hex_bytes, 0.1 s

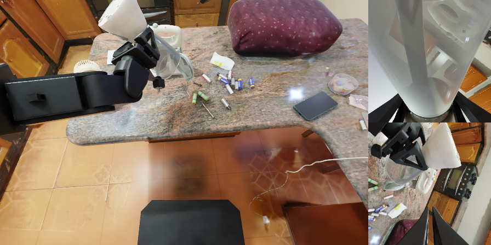R -9 140 360, -46 69 56, -43 -72 54, 5. L -114 263 411, 15 -14 98, -81 55 20, 58. Base. Camera 520, -1 87 49, 100 1 0

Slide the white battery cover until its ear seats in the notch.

8018057FE7F47FC7FCF137AB83D80D7AF789683D26800800800
